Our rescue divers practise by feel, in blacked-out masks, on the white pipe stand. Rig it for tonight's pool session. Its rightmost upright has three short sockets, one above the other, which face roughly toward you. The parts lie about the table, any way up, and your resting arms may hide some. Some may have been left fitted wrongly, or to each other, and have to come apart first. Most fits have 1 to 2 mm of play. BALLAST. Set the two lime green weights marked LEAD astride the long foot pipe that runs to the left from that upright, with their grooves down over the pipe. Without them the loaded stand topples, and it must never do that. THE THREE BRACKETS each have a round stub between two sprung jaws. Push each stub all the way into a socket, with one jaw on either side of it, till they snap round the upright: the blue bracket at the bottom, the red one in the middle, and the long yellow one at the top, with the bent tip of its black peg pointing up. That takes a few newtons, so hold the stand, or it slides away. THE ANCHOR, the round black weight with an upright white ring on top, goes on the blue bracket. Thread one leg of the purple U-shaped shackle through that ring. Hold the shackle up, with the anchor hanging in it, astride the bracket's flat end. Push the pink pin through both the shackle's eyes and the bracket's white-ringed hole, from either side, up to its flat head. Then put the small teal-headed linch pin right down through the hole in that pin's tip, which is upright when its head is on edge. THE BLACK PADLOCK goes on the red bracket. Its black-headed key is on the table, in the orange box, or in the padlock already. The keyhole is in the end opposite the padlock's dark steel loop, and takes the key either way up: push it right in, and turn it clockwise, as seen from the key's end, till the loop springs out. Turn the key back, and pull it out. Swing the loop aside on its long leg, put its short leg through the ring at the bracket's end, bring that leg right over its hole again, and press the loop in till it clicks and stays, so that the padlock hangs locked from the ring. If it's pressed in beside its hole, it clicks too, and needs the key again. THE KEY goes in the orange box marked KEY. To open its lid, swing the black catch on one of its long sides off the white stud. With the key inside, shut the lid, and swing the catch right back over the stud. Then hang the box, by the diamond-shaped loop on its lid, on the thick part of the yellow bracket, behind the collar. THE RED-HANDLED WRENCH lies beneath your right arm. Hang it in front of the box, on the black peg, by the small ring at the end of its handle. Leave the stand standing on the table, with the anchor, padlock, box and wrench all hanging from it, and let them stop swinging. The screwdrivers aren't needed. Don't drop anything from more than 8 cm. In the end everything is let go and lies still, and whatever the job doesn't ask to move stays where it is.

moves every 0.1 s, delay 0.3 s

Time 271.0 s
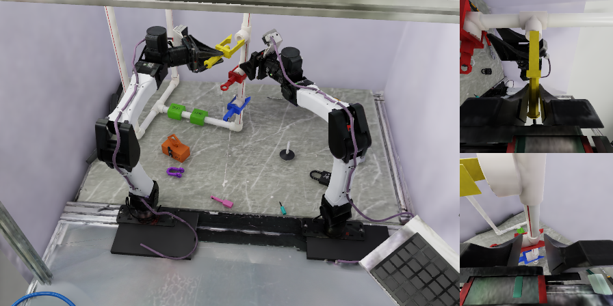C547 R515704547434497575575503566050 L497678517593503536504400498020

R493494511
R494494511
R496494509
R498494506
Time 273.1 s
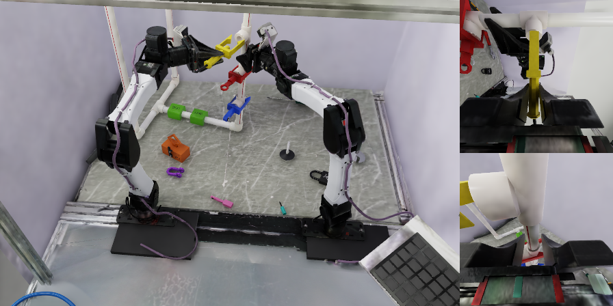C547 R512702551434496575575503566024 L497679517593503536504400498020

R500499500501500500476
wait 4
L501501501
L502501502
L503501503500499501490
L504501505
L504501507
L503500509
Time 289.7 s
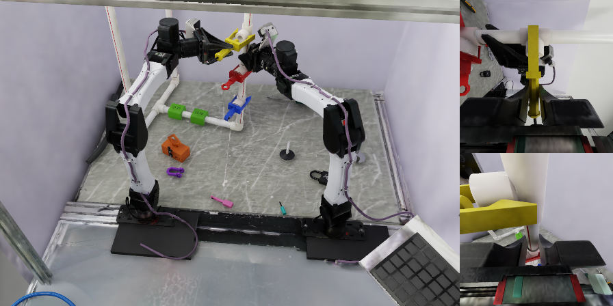C547 R512702552436495576576503565025 L504679527595503531504400499020

L502500501
hold
hold
hold
hold
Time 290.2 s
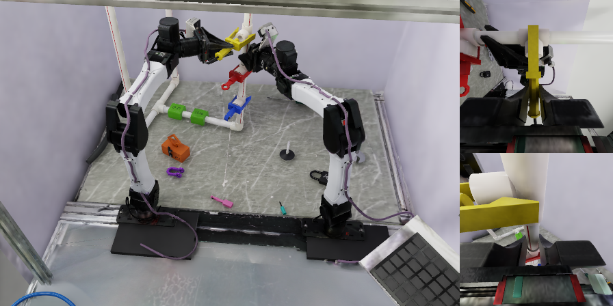C547 R512702552436495576576503565025 L505679527595503531503400499020

L501500502
L502501503
L503501504
L503501505
L502501504
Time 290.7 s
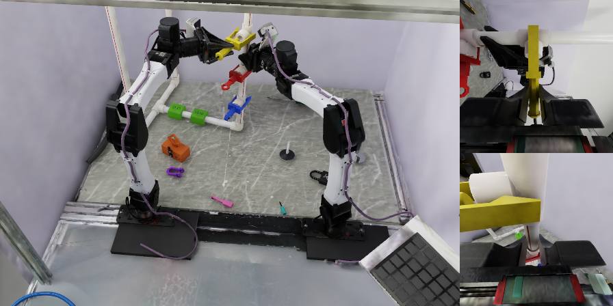C547 R512702552436495576576503565025 L505679528595503531503400498020

L501502503
L500503502
L500502502
L500503502
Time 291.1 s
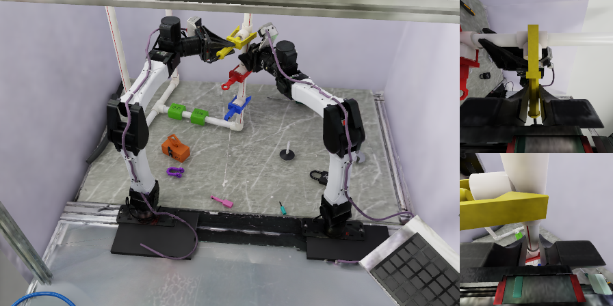C547 R512702552436495576576503565025 L506678528595502531503400498020

L500503502
L500503501
L500503501
L500503501
L500502501
L500502501
L500502501
L500502500
L501502501
L502502502
L502502503
L502502504
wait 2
L500500498
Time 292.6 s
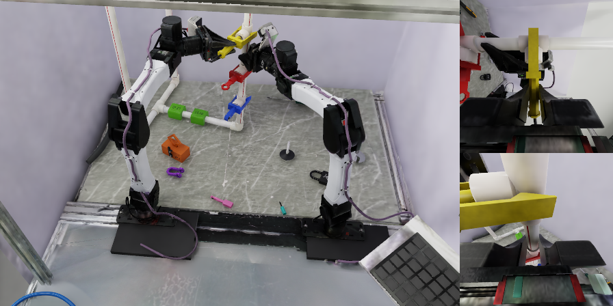C547 R512702552436495576576503565025 L507679530595503532503400498020

L499499497
L499499497
L499500497
L500500497
L500500497
L500500498
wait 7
L501500500
L502500501500501500490
L503500503
L503499505
L503500505
L503500504
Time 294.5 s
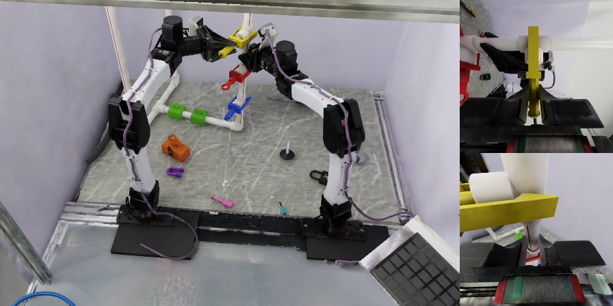C547 R512702552436495576576503565025 L507679530595503532504400499020

L502500504
L502500503
L502500503
L502500503
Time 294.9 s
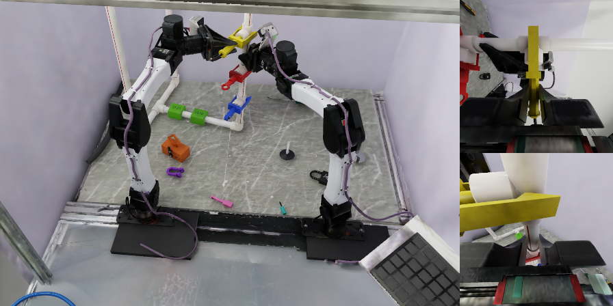C547 R512702552436495576576503565025 L507679531595503531504400499020

L502500503
L501500502
L501500502
hold
hold
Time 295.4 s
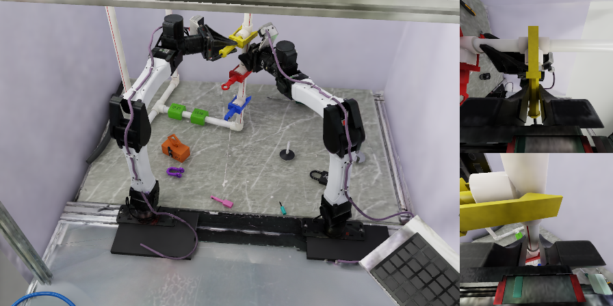C547 R512702552436495576576503565025 L507679531595503531504400499020

hold
L502499503
L504499505
L505499507
L506499508
L505499508
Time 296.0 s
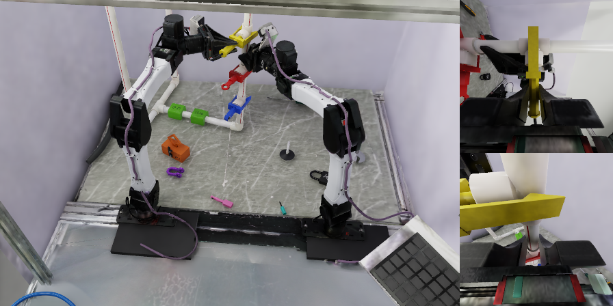C547 R512702552436495576576503565025 L508679532595503531504400499020

L505499507
L503499504
L502499502
L502499502
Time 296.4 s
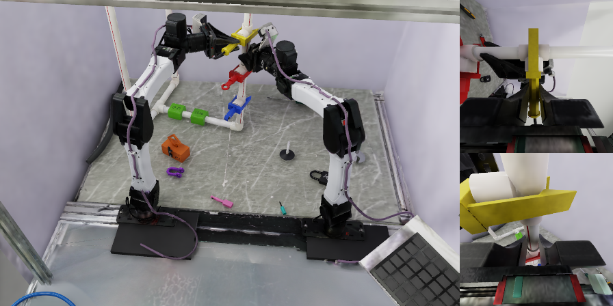C547 R512702552436495576576503565025 L510679535595502530503400498020

L502499502
L502499502
L502499502
L501499502
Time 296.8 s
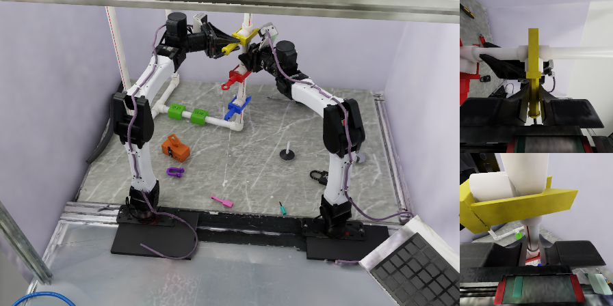C547 R512702552436495576576503565025 L510679535595503530503400498020

L502499502
L502500502
L502499502
L502499502
L502499502
L501500502
L501499502500500500514
L501499502500500500514
L502499502500500500513
hold
L500501497
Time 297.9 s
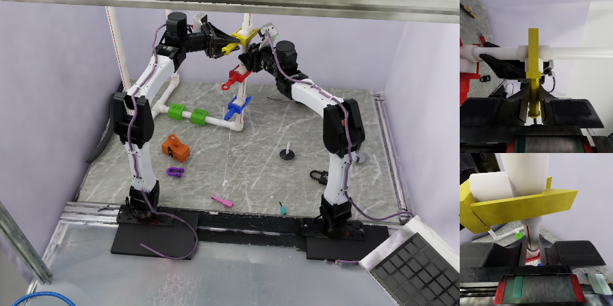C547 R512702552436495576576503565025 L510679535595503531503400498031

L499501497
L499501497
L499501497
L499501497
L499501497
L499501497
L499501497
L499501497
L499501497
L500501497
L500501497
L500501498
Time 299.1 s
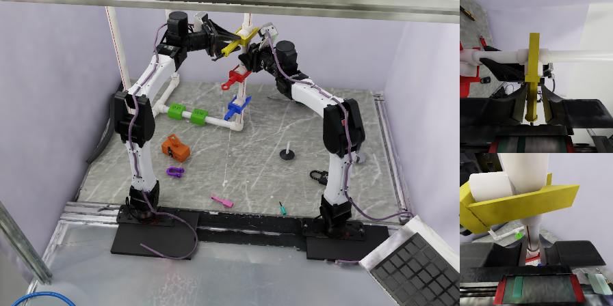C547 R512702552436495576576503565025 L510679536595502531503400498032

hold
hold
hold
hold
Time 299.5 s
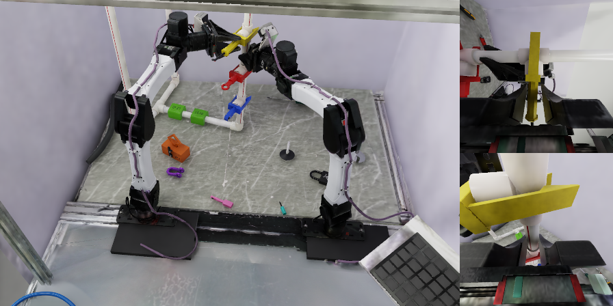C547 R512702552436495576576503565025 L510679536595503530503400498032

hold
hold
hold
R500500500500500500532
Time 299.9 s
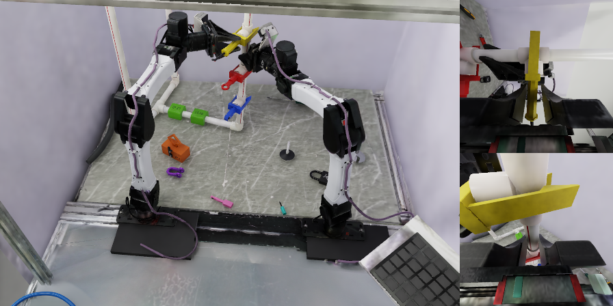C547 R512702552436495576576503565025 L510679535595503530503400498032

R500500500500500500532
R500500500500500500530
R504501503498502501500
R507502505498504502500
R507502505497504502500
R507502505498503501500
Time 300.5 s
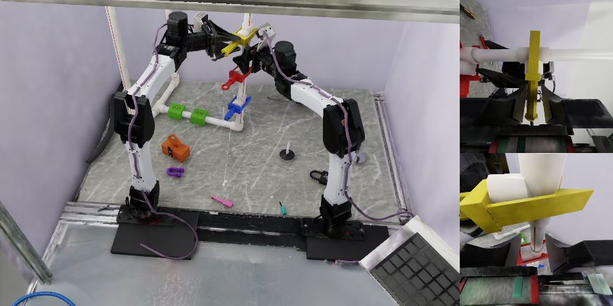C547 R510701551433495574574500567056 L510679535595503530503400498032

R506502504498503501500
R506502504498503501500
R504502503498502501500
R503502502
R502502501
R502502501
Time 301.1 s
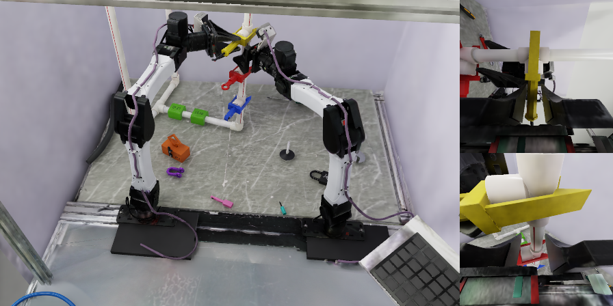C547 R511701551434494575575502566056 L510679535595503530503400498032

R502502501
R501502501
hold
hold
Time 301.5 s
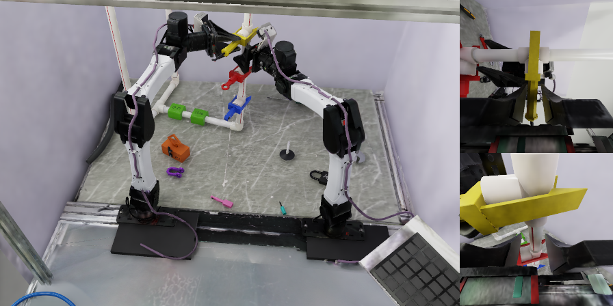C547 R511701551435494575575502566056 L510679535595503530503400498032

hold
hold
hold
hold
hold
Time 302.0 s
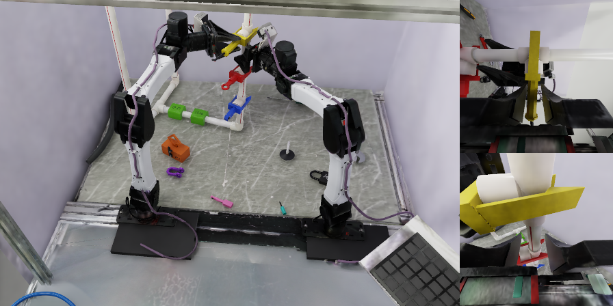C547 R511701551435495576576503565056 L510679535595503530503400498032

R509501489 L487499503500499500530
R520501478 L474499505500500500530
R525501472 L469498505500500500521
R525499466504495497500 L461503503499498502500
R519501462507489494500 L460508497498497504500
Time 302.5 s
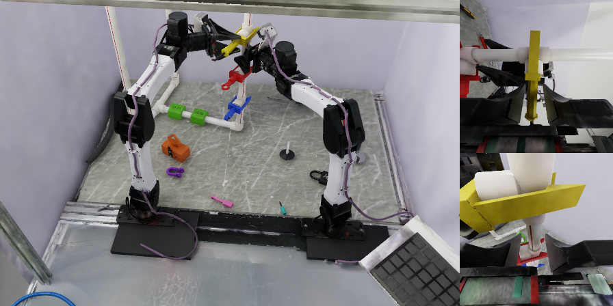C547 R513704550435497576576503565056 L509679536595503530503400499061

R509507470505489493500 L470508493499498504500
R502515474506485489500 L476518488497495509500
R496518476507482487500 L482529485494493513500
R495520480506484488500 L487528487494493512500
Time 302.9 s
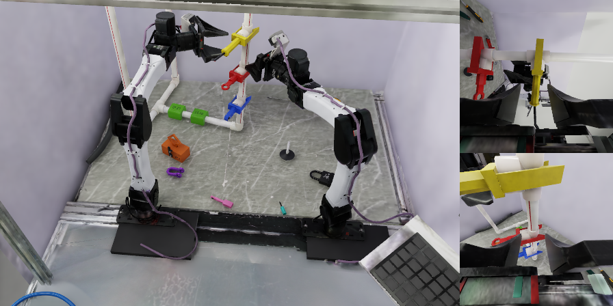C547 R522705540433498574574500567056 L497681538594506534505400503062

R497523477506483487500 L486535488493490514500
R497522474507481486500 L485540489492488516500
R497518477506484488500 L487535493493490514500
R498519475506482487500 L485537492492489515500
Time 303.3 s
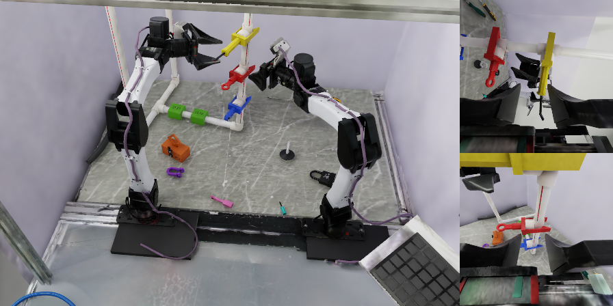C547 R522709535424501565565490575056 L494686532591516537514401509062

R498523473506481486500 L484540490492488517500
R498521477504484488500 L486535492494490514500
R499525474504482487500 L485537489493489516500
R498526472505480486500 L484538489493488517500
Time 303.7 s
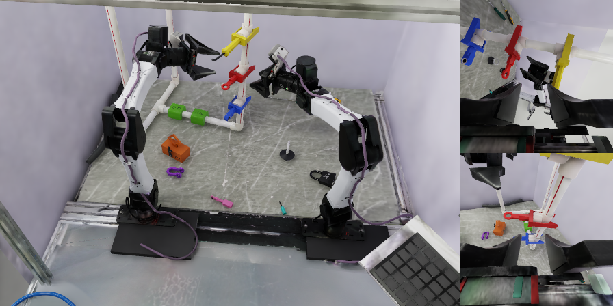C547 R522713530416507555552479583056 L490697529584531544524405520062

R499523476504483488500 L487534491494491514500
R499524474504482487500 L486537489492490516500
R499525471505481486500 L483539489491489517500
R499520475504483489500 L486533491493491515500
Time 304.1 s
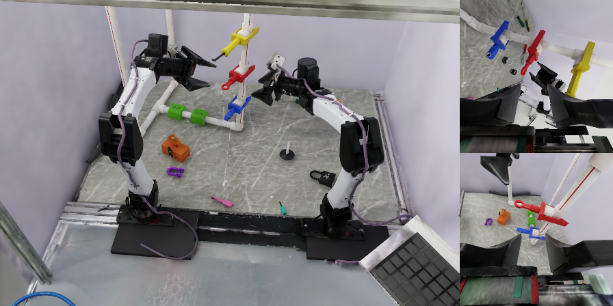C547 R523718525411515543537470588056 L486706525575545549533411531062

R499519473505481489500 L484537488492490516500
R498517471506480488500 L482539488491488517500
R498511476505482491500 L485533490493490515500
R497512474505481490500 L483536489491489515500
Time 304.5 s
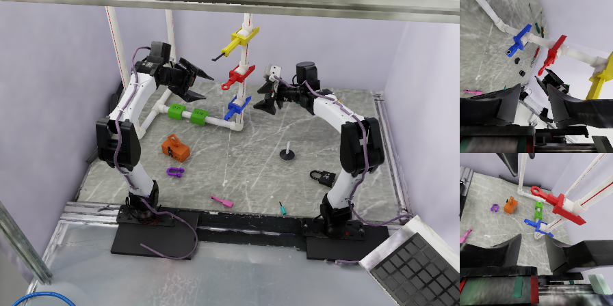C547 R523726519409525532522464591056 L483715521565557551540418541062

R498516473505480490500 L481537489490487516500
R497515476503483492500 L484533491491489514500
R497520474502481490500 L483535488490488515500
R496523472502479489500 L481537488490486516500
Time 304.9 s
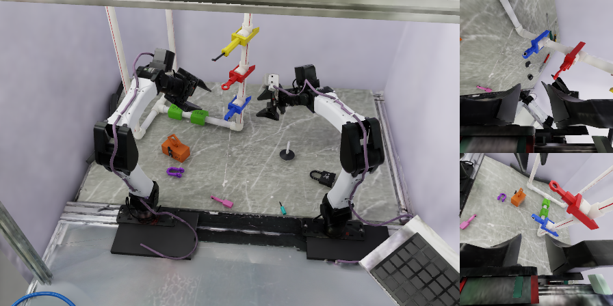C547 R524729514409534522506457590056 L479725517552569551547428550062

R495518476501482491500 L483532490492488514500
R495522472501480490500 L481535487490487515500
R496524469501479489500 L479536488490486517500
R495520475501482491500 L481531489491488514500
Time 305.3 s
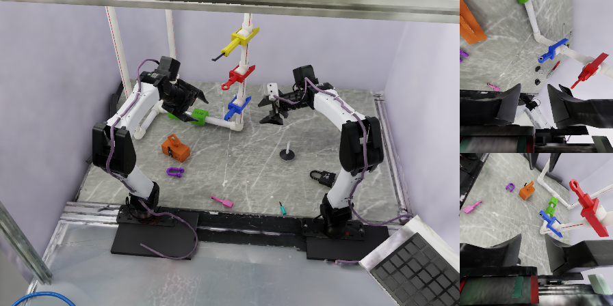C547 R525734509411543512489453587056 L476735512538579548551439561062

R497523473501482489500 L480534487490487516500
R499525472502481487500 L478536486490486517500
R499521477501484489500 L480531488492488515500
R499523475501483488500 L479535485490487517500
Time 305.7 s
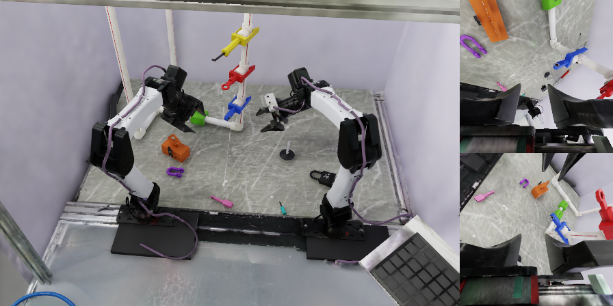C547 R525739502414551501472452583056 L473743508525587543552450570062

R500525474501482486500 L477537485489485518500
R500520477501485489500 L479532488491487516500
R499515482499489492500 L478538485489487518500
R500509489498493496500 L475540485488486520500
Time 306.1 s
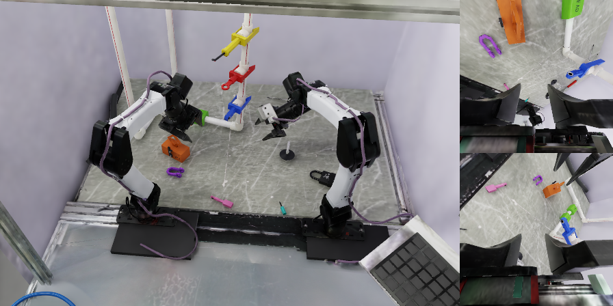C547 R525744497421561492455452575056 L469752504510592539549461578062

R499507492496495498500 L478533487490488517500
R498505492496496498500 L478534485489488518500
R497505492495497499500 L477531486491488517500
R497504493495497499500 L477531485491489518500
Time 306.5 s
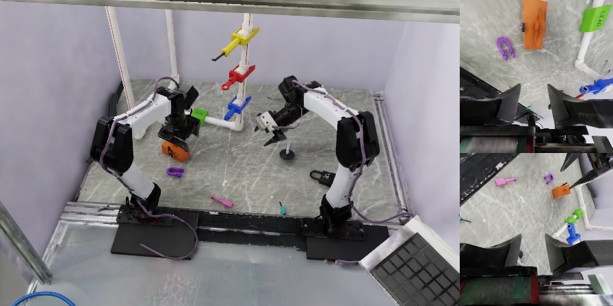C547 R525746494426566488447453570056 L466762499495595529545476586062

R496503494496498500500 L480525487492492515500
R497501495497498500500 L481520489493492514500
R497499496 L482516490494493513500
R498498498 L482517489493494514500
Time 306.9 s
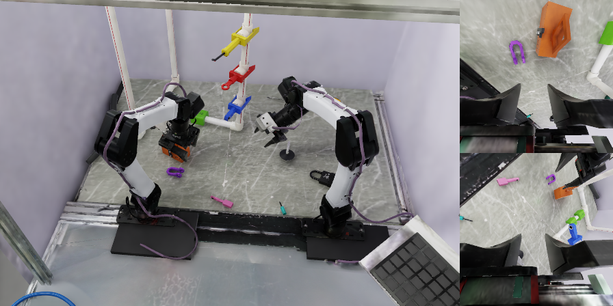C547 R525748494427567486445455571056 L463770496484596522539485591062

R498499499 L482517488493495513500
L482515489493495513500
L482514489494496512500
L483513489494496512500
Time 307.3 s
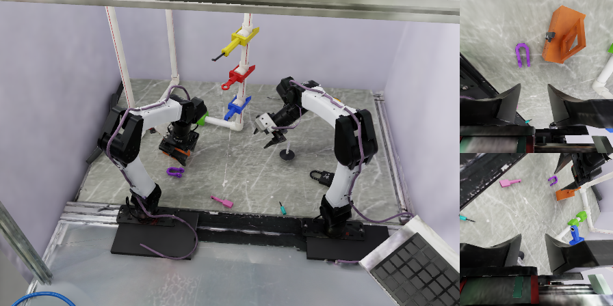C547 R525748493427567484444456570056 L461773495479596518535490593062

L482513489494497512500
L483510490494497511500
L484508491495498510500
L485506492496499510500
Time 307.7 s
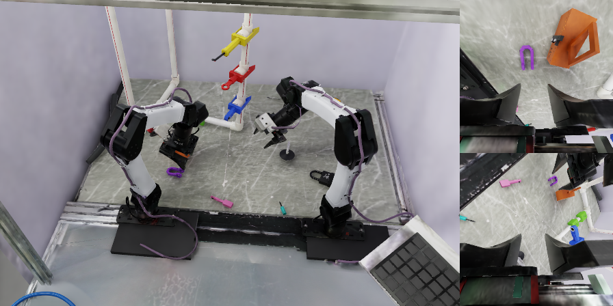C547 R525748493427567484444456570056 L460776494475596515532494595062

L485505492496499509500
L486504493496500509500
L486504492496500509500
L487504493496500508500
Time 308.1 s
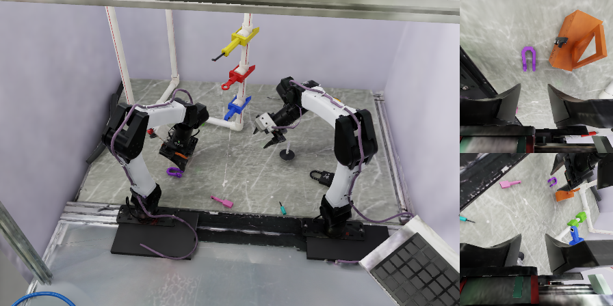C547 R525747493427566484445456571056 L460777494473595514531495595062

L491502495497500506500
L495500497498500503500
L498500499
hold
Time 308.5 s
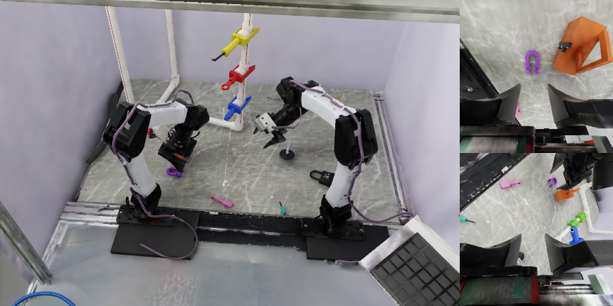C547 R525747493427566484445456571056 L457778492467594511531500595062

hold
L502499501
L501499501
hold
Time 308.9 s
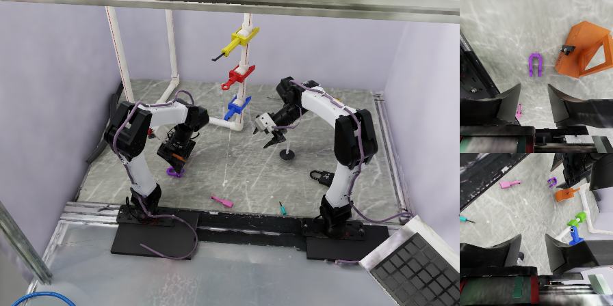C547 R525748492427566483444456571056 L456778491465593510531501595062

hold
L502499501
L502499501
L502499501
L502499501
L499510502501500500500
L497518503501500501500
L496522504
L495523504
L496521507
L496518507503501501500
L496515507
L496513506
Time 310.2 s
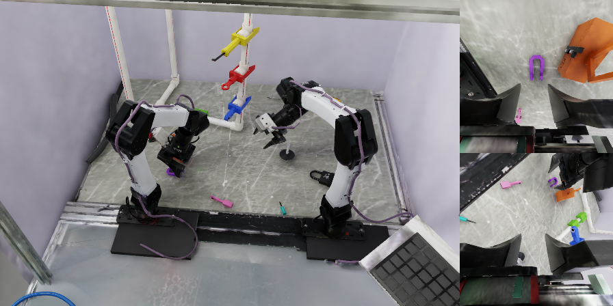C547 R525748492427566483444456571056 L455784491465593509531502595062

L496512506
L495513505
L494514504
L494513504
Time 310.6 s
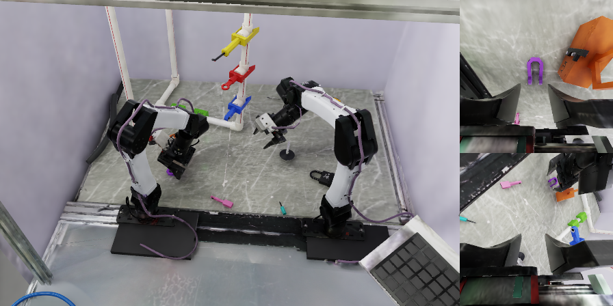C547 R525748492427566483444456571056 L455787492465593511531501595062

L495510504
L496507504
L496505504
L495504502
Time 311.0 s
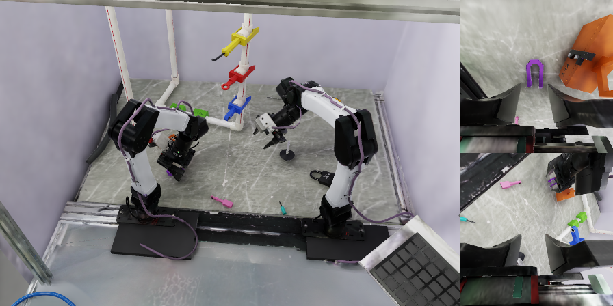C547 R525748492427566483444456571056 L454790492465593511531501595062

L495504502
L495504502
L496504501
L497503501
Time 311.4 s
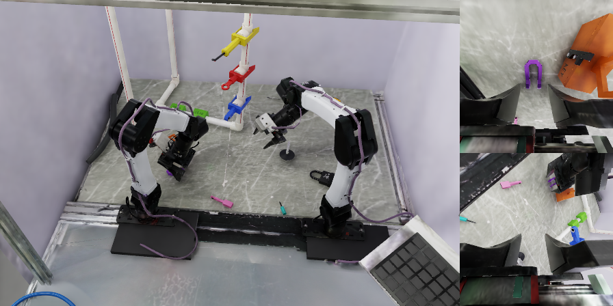C547 R525748492427566483444456571056 L454790492465593511531500595062

hold
hold
hold
hold
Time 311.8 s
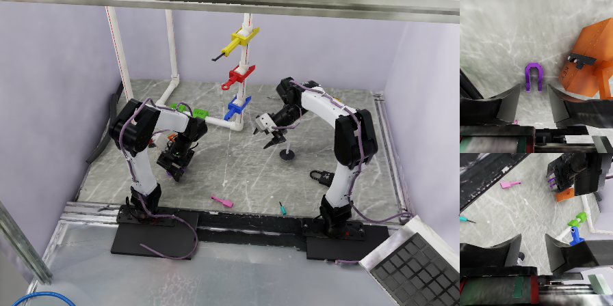C547 R525748492427566483444456571056 L453791493464593511531501595062

hold
L500500499499499500460
L500500500499499500460
L500500500500499500460
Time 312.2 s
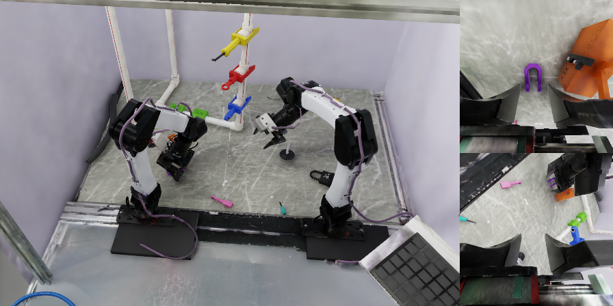C547 R525748492427566483444456571056 L453791493464592512532500595062

L501499500500499500469
L501499500500499500468
L501499500500500500468
hold
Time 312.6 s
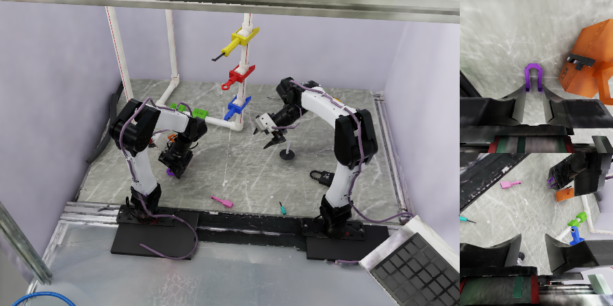C547 R525748492427566483444456571056 L453791493464592512532500595033

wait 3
R485500502500500500465 L500487500
R471500503500500500465 L500474500
R463500505500500500475 L501467500
R472500510 L500460492498503495490
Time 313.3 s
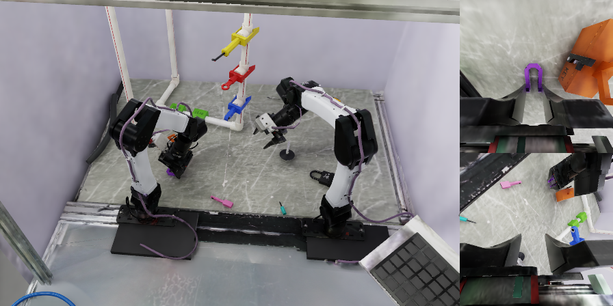C547 R524748492427566483444457571046 L453791493464592511532501595033

R485496517503504500500 L498457482494507491490
R495493518505505501500 L503462476490511487490
R497492517506504501500 L511469476487515484490
R498493515506503500500 L521477479485519482490
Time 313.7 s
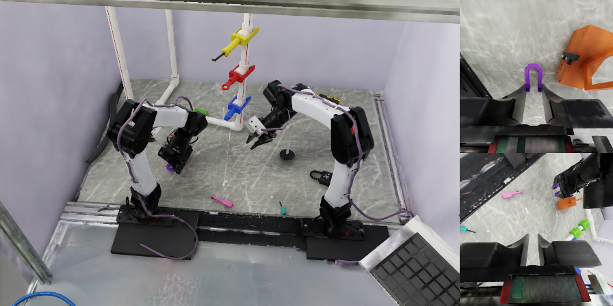C547 R516750489428565478442460571021 L453782492465593511533501595033

R499494514505502500500 L526481481485520481490
R499494512505502500500 L530481486487521479490
R499496509503501500500 L532480488489521478490
R501500506 L533481490490521477490
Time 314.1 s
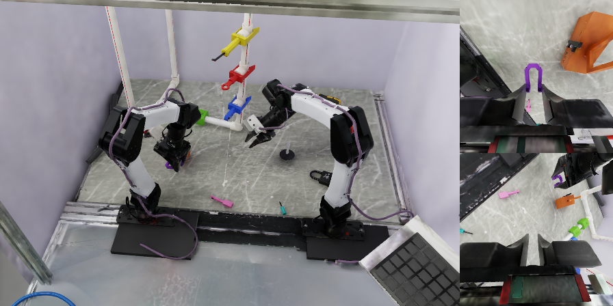C547 R515749491427566481444459572021 L456775487478597503545507589033

R501501503 L534481491490521476490
R501502501 L534480493491521476490
R501502499 L534479495492521475490
R501501499 L535477496494521474490
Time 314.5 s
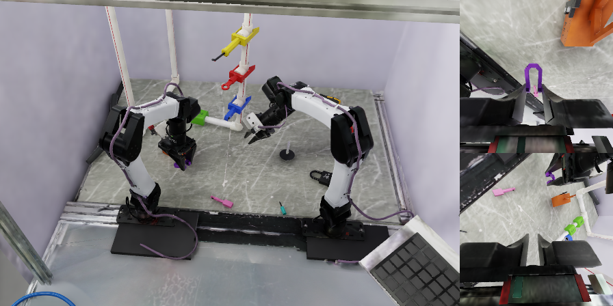C547 R514747493427566484445456571021 L464771484495600496561506579033

L535477497495521473490
L534476498496520473490
L534475499497520472490
L534473500498520472490
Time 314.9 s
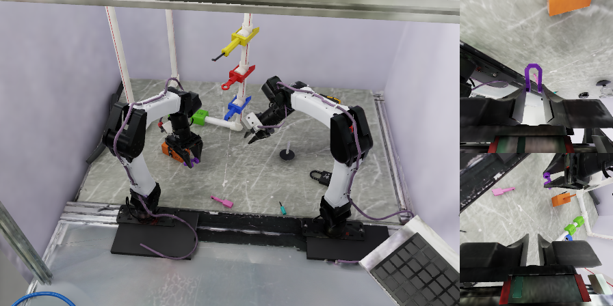C547 R514748493427566483444456571021 L472767484512599488574499567033

L534472500499520471490
L534471501500520470490
L533471502501519470490
L532470503502518469490
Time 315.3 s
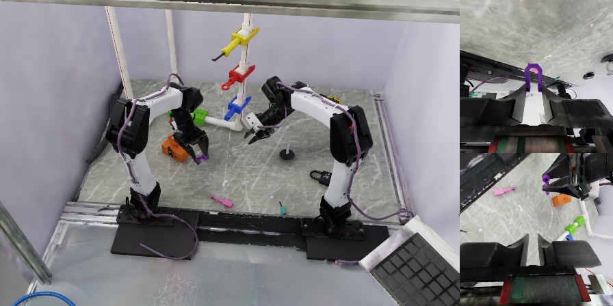C547 R515748493427566483444457571021 L479762484528594481583486554033

L532470504503518469490
L531469505504518468490
L531468507505517467490
L534469506505517466490
